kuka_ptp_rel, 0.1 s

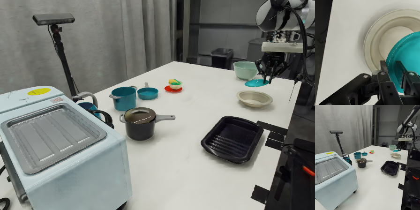R joints -28 16 -25 -125 12 140 18, 339 -443 122, 1 1 -100, 98 20 1, 18. Camera 294 502 435, 50 -74 -46, -84 -55 -3

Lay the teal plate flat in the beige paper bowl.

PTP_REL {A1 -0.33, A2 1.27, A3 0.44, A4 -0.10, A5 0.95, A6 1.20, A7 -0.70}
GRIP(0.3)
